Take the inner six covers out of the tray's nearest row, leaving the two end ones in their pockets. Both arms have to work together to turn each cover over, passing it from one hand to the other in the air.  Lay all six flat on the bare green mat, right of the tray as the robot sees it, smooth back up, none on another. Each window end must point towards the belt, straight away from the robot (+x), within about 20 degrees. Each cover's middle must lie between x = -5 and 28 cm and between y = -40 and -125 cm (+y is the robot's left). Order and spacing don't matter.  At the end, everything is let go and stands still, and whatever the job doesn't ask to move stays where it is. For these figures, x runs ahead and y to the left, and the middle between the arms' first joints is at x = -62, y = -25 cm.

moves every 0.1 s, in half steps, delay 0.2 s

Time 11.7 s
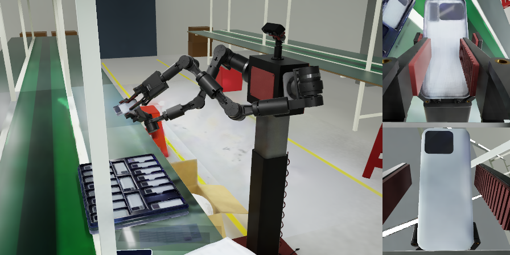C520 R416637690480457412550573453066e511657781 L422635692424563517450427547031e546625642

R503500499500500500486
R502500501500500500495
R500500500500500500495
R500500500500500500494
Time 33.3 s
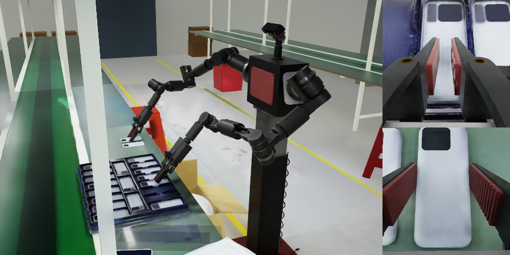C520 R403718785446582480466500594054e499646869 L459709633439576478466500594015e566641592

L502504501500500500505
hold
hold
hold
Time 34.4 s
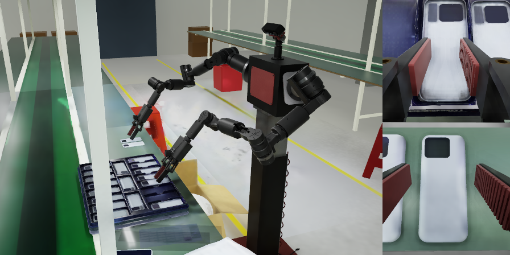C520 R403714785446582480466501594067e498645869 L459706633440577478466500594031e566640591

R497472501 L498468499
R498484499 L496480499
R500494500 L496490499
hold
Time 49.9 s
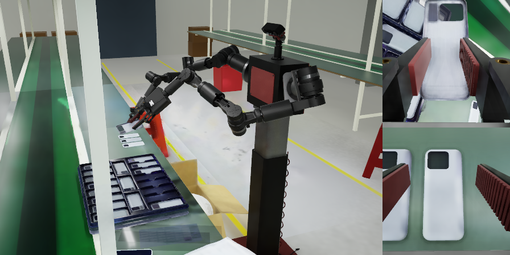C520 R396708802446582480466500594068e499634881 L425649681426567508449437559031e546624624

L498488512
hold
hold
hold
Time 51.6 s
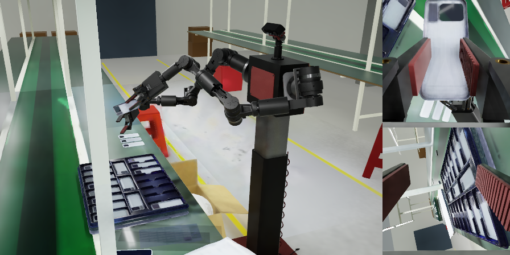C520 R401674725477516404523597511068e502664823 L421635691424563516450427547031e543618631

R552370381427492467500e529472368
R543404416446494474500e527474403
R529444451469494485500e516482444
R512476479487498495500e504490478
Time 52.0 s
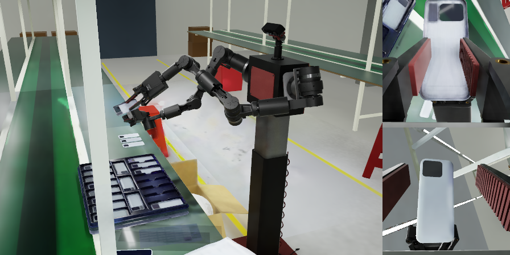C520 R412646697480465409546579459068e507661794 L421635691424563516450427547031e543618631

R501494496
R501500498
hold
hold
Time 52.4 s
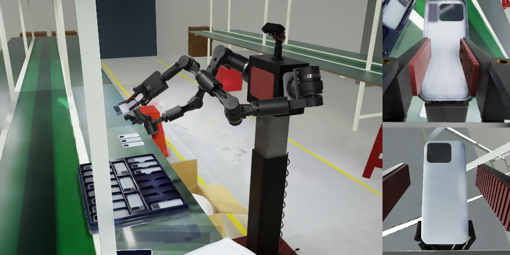C520 R414640693480456412550572452068e509659788 L421635691424563516450427547031e543618631

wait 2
R505492493
R507486486
R511484483
R511484483
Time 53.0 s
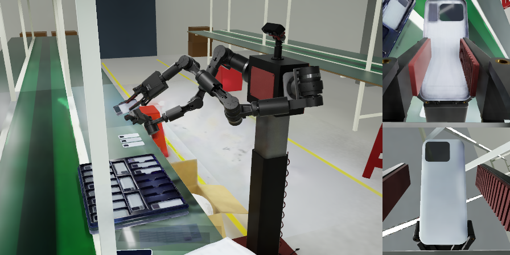C520 R415640692480456412550572452068e509659787 L421635691424563516450427547031e543618631

R509486486
R506492489
R502496494500500500479
R501500498500500500479
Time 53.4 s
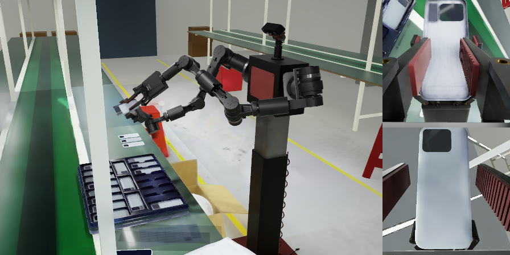C520 R417637689480456412550572452068e512660786 L421635691424563516450427547031e543618631

R500500500500500500484
R500500500500500500494
R500500500500500500494
R500500500500500500494
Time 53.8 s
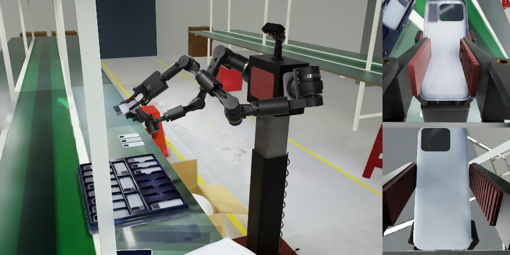C520 R417637689480456412550572452054e512660785 L421635691424563516450427547031e543618631

R500500500500500500504
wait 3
L500500500500500500491
L500500500500500500491
L500500500500500500493
hold
hold
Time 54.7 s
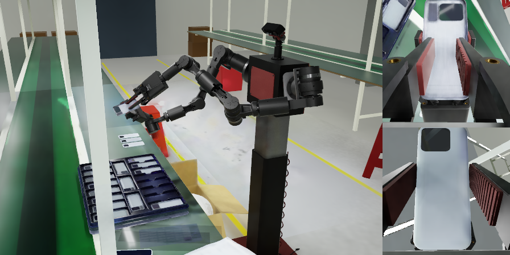C520 R417637689480456412550572452054e512660785 L421635691424563516450427547023e543618631

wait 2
L507494498
L514488497
L518486498
L518484496
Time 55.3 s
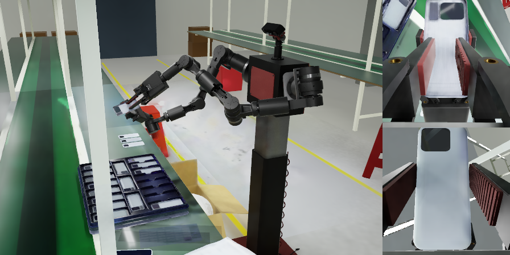C520 R417637689480456412550572452054e512660785 L422635691424563516450427547022e544618630

L518484496
L517484495
L510492497
L503498499
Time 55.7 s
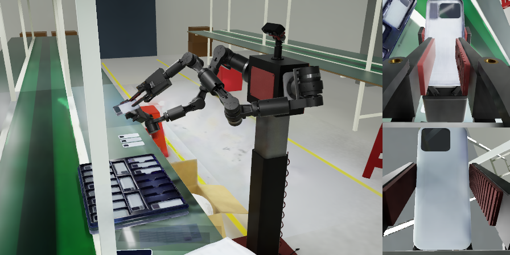C520 R417637689480456412550572452054e512660785 L426631691424563517450427547022e544618629

hold
hold
R493512508506502502500e499504508
R476540532517506506500e493514531
R455578566533510514500e482524566
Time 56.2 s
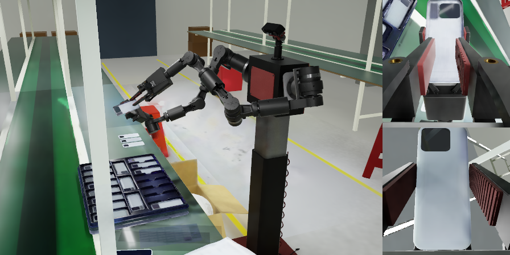C520 R417637689480457412550573453054e511660787 L427631690424563517450427547022e544618628

R436616606550516520500e476532602
R422644644565518526500e476534632
R420664679578518531500e476526659
R423668712588518534500e480512678
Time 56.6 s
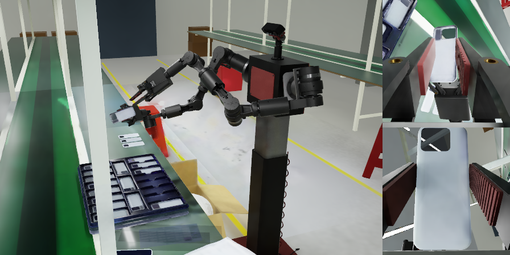C520 R407655704476479405538588471054e508664802 L427631690424563517450427547022e544618628

R432664735597514537500e489496689
R443648750603508538500e491472695
R458624755603502538500e497448690
R472596745601494539500e502428677
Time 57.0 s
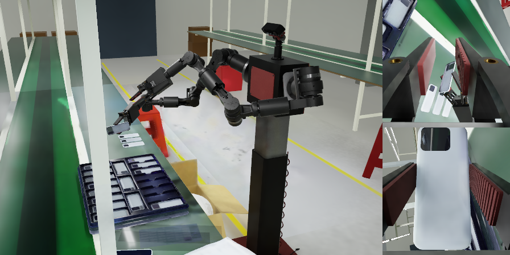C520 R392688748464533413514595529054e505665836 L427631690424563517450427547022e544618628

R487570723598486536500e501412656
R498550693593482532500e500402630
R506534658582478528500e498402604
R513522622568474523500e495408579
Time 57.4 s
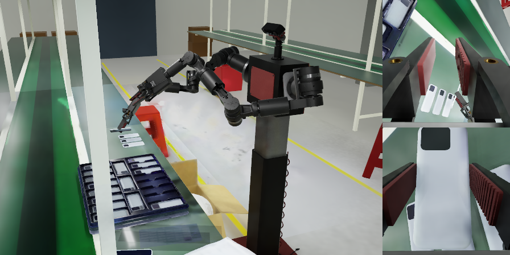C520 R387706795453572449490553584054e504651870 L427631690424563517450427547022e544618628

R515516588556476516500e493420555
R514510560541480511500e491438535
R509506533523486506500e495462519
R505504515510494502500e499484508
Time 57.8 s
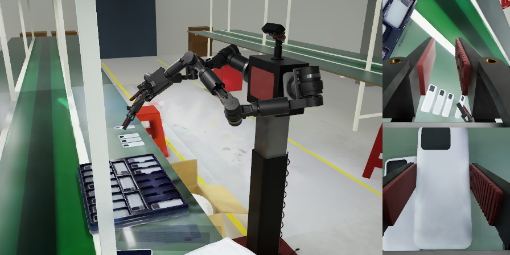C520 R389710817447581476470509595054e504635885 L427631690424563517450427547022e544618628

hold
hold
hold
hold
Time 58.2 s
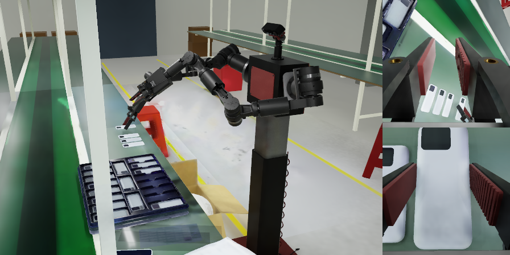C520 R390711820446582480466501594054e503631887 L427631690424563517450427547022e544619628

L504534489490502498500e504512495
L518618462462510493500e512536490
L539716427429520485500e523562483
L568774401411526476500e535578481
L590778392409530469500e539582480
L594732404424530470500e538570482
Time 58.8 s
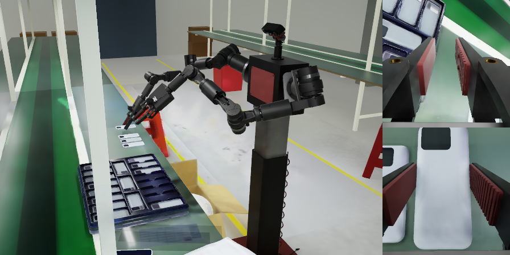C520 R390711820446582480466501594054e503631887 L432660680429571501453453574022e547626626

L570650436452522480500e529548485
L531562473482508491500e513522492
L506512494
hold
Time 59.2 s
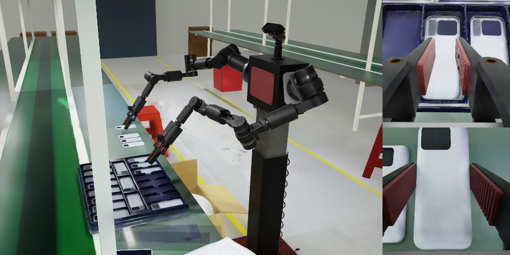C520 R390711820446582480466501594054e503631887 L448700664440577478464499593022e553638623

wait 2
R500506500 L500510500500502500491
R500510500 L501518498500502500491
R500514500 L499522497500500500493
R501512498 L501522498
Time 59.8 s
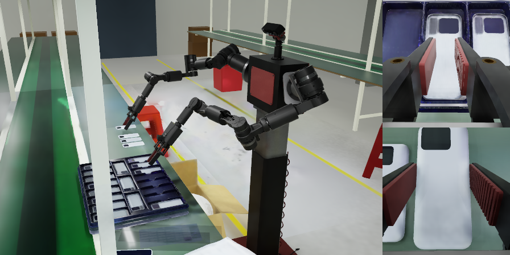C520 R390711820447582480466501594054e503631887 L448701664440577478465499594017e554639623

R502514501 L501522496
R502514501 L501522498
R502516501 L501522498
R500516500 L500520500
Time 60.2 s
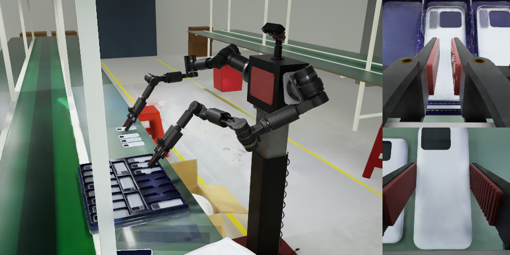C520 R390714820447582480466501594054e503632887 L448705663440577478465500594012e555640623

R500514500 L500516500
R501512498 L500512500
R500508500 L500508500
R500506500 L502506501
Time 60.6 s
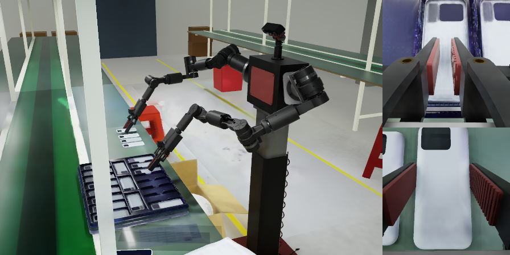C520 R390717820447582480466501594054e504633886 L448709663440577478465500594012e555642623

R500502500499500502514 L502506501500500500523
R500500500499500502512 L502504501500500500523
R500502500500502500509 L502504501500500500518
L502504501500500500506
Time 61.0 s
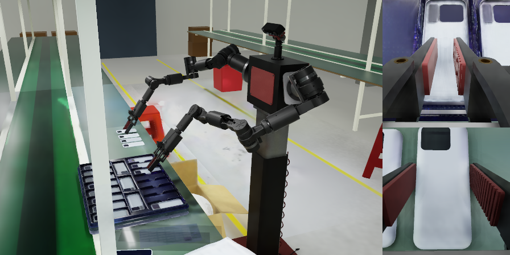C520 R390718820446582480466501594058e504634886 L447709663439576478465499594023e556642623

L503504499500500500505
L503504499501500498505
L502504501501500498505
R500494500 L504498501500500500505
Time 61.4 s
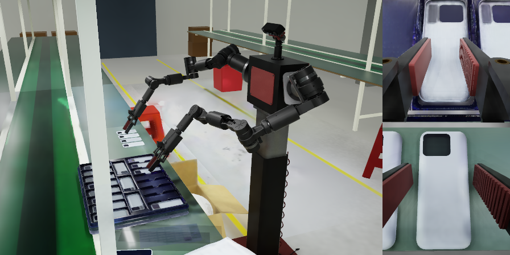C520 R390718820446582480467501594063e504634886 L447709663439576478465499594031e556642623

R500488500 L504492499
R500480500500500500506 L501484496
R500474500500500500506 L496476494
R499472502500500500506 L495472496
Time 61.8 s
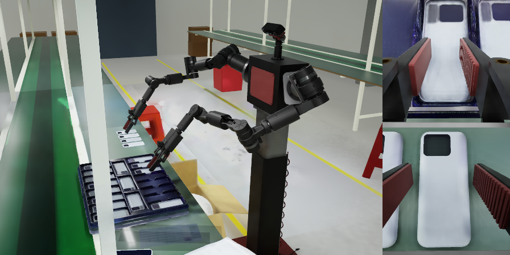C520 R390717820446582480467501594064e504634886 L448709663439576478465499594031e556642623

R499472502 L498470499
R500472500 L500472500
R500472500 L500472500
R500484500 L500484500
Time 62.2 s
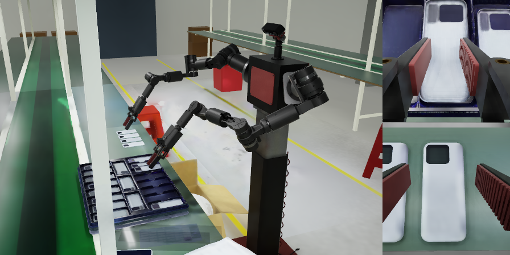C520 R390711821446582480467501594067e504631887 L448703662440577478465500594031e554640622

R498494499 L498494499
hold
hold
L490482509506496502500e496494505
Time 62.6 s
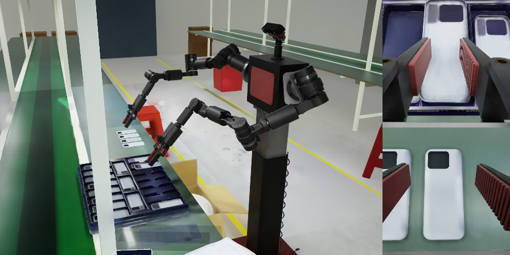C520 R390708820446582480466501594067e503630888 L447701663440576478465500594031e553639622

L461434532522488510500e486480514
L429372561544480518500e477466523
L410322582561476524500e471454532
L410296591571474526500e471448538
L423292589573478522500e472446541
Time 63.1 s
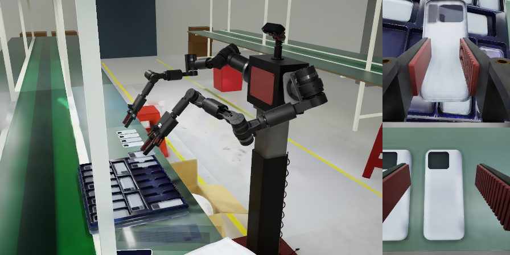C520 R390708820446582480467501594067e503630888 L438683670435575488456476586031e551634625

L441310581567482516500e477448540
L459348566556486510500e483456534
L478406543534492506500e490472522
L493460519512498502500e497488509
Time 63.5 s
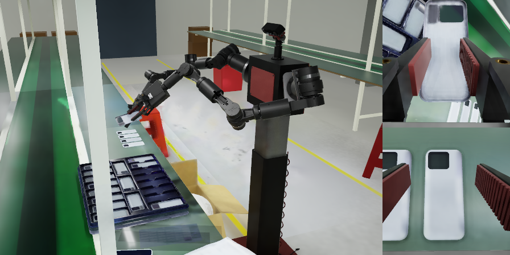C520 R390708820446582480467501594067e503630888 L423644687425565511450433555031e546624632

L499492504
hold
hold
hold
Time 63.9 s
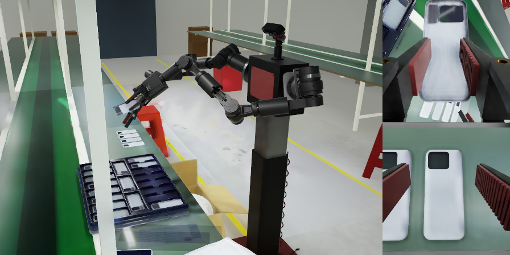C520 R390708820446582480467501594067e503630888 L421635691424563516450427547031e544621635

R499500496496502499500e501508496
R493498478481510493500e503528486
R488494451462520488500e505556470
R485490418441526481500e506580447
R490484375423526472500e504598418
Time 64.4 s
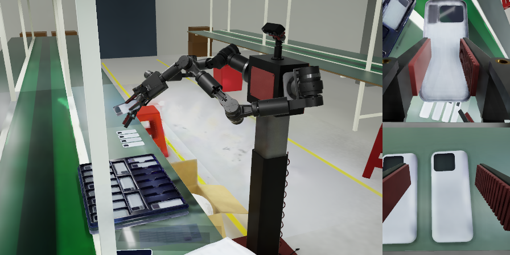C520 R389708817448581475471510595067e503634885 L421635691424563516450427547031e544621635

R496470330408526467500e501608387
R506448283397520462500e499606357
R521420248390510458500e497594327
R536386226384502456500e497572303
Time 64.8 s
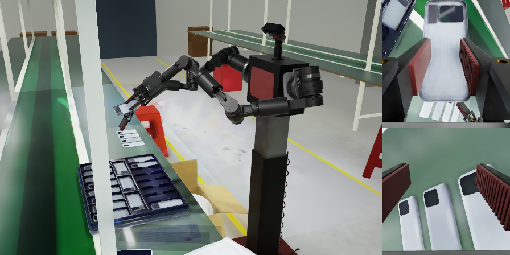C520 R388703789456567441495564576067e504653866 L421635691424563516450427547031e544621635

R551352220384496456500e501548292
R565330234390488458500e508520290
R577318260399484463500e513496300
R580324297410482465500e522478323
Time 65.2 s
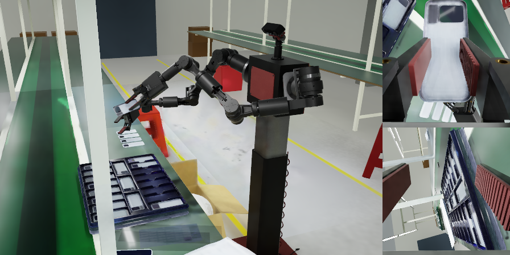C520 R396679736470514406523597507068e504665829 L421635691424563516450427547031e544621635

R577348341427482471500e524468353
R563382387446484478500e520470392
R539428433469490487500e514480437
R516472474489496494500e510492474
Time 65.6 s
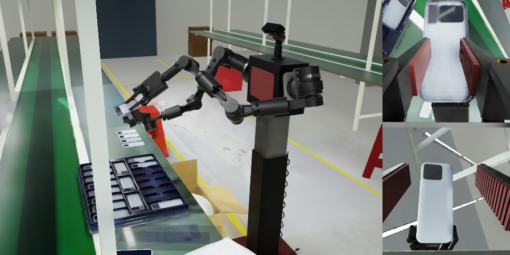C520 R412647698479464409546579459068e508663797 L421635691424563516450427547031e544621635

R504494495
hold
hold
hold
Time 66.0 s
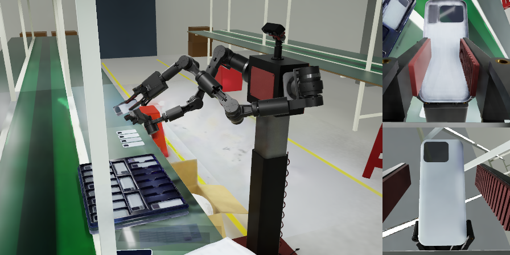C520 R415641692480457412551573453068e509660789 L421635691424563516450427547031e544621635

R504494495
R506486489500502500500
R509484486
R509486486500502500500
R506490489
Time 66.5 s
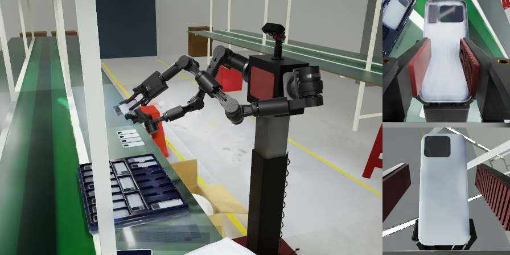C520 R416639691480457412550573453068e511661789 L421635691424563516450427547031e544621635

R505494491
R501498496500500500480
R501500498500500500480
R500500500500500500485
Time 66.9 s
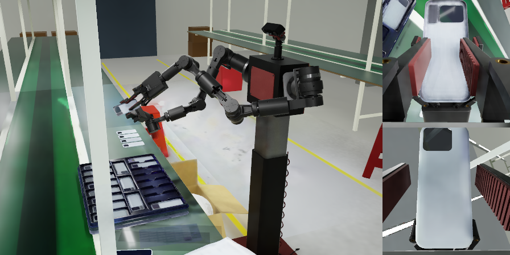C520 R417637689479457412550572453066e513661787 L421635691424563516450427547031e544621635

R500500500500500500495
R500500500500500500495
R500500500500500500495
R500500500500500500505
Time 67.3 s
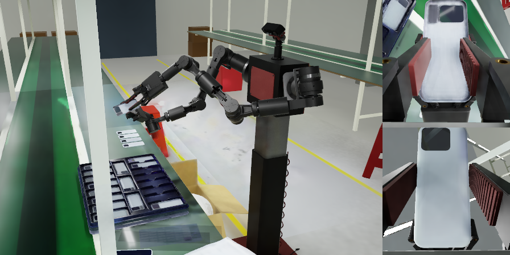C520 R417637689479457412550573453054e513661787 L421635691424563516450427547031e544621635

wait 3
L500500500500500500491
L500500500500500500491
L500500500500500500493
hold
hold
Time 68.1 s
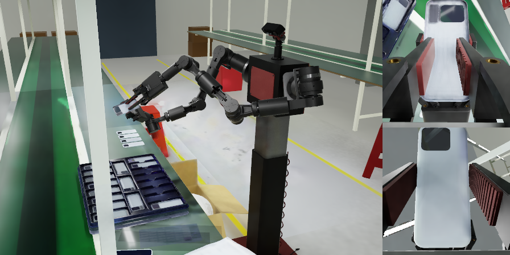C520 R417637689479457412550573453054e513661787 L421635691424563516450427547023e544621635

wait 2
L507494498
L514490497
L518486496
L518484496
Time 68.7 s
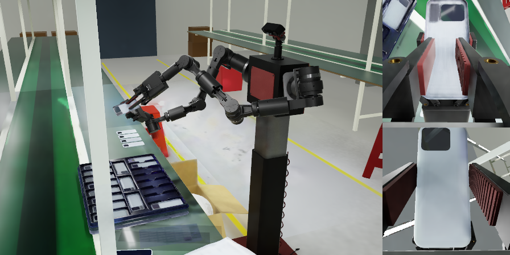C520 R417637689479457412550573453054e513661787 L422635691424563516450427547022e544621635

L518484496e497494478
L517486495e498492476
L509492493
L503496497
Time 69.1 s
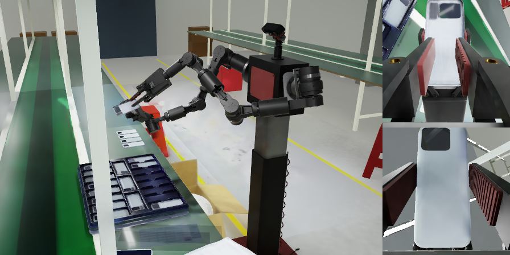C520 R417637689479457412550573453054e513661787 L426631691424563517450427547022e544621632

hold
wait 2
R493508508504502501500e502506507
R476536532513508505500e496512528
R451574565525514507500e490522558
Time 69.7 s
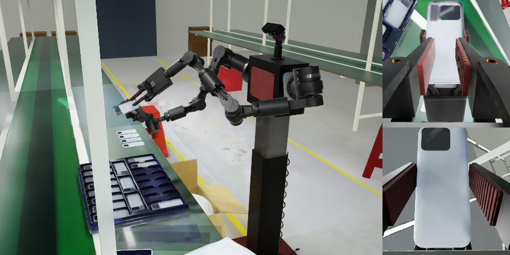C520 R417637689479457412550573453054e513662789 L427630690424563517450427547022e544620631

R428610604538518512500e481528589
R415634639551522517500e477528617
R409648675563524521500e478524643
R412656706570522523500e481514663
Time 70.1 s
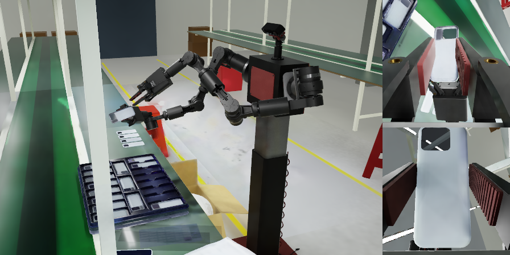C520 R406654705472475407541584465054e510666802 L427630690424563517450427547022e544620631

R418652732578520526500e484498677
R428640750585516529500e492478686
R442620758589512530500e497458688
R456598754591506531500e502436682
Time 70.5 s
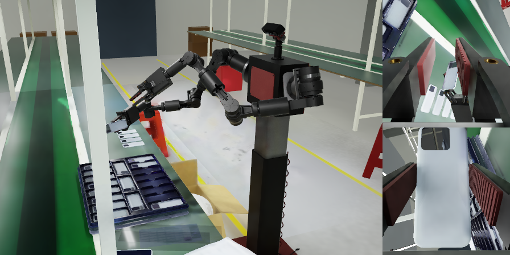C520 R388684748458517411522597508054e507667834 L427630690424563516450427547022e544620631

R472576741592498529500e501414666
R484554720590490526500e498398646
R494538692587482523500e494388623
R501526660582478521500e492384599
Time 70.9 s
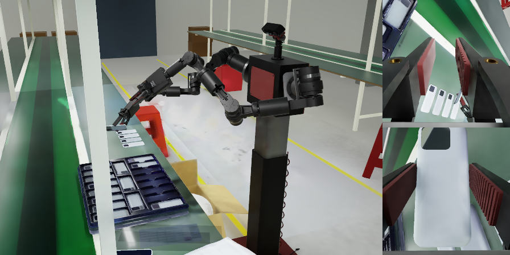C520 R380703798448557436503576565054e507654869 L427630690424563516450427547022e544620631

R509520629572476518500e490386575
R516518597564472512500e487396555
R518518573554474509500e483410534
R518516551543478505500e484426520
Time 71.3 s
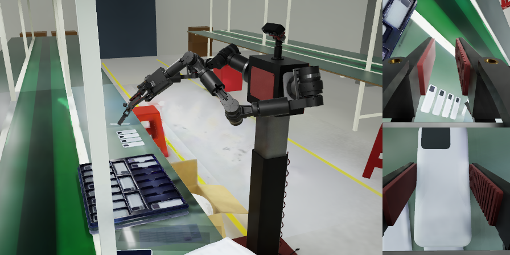C520 R380708828445576465482530594054e505632888 L427630690424563516450427547022e544620631

R517516534531482503500e488446510
R510510519518488502500e492468505
R505504508508494501500e497488501
hold
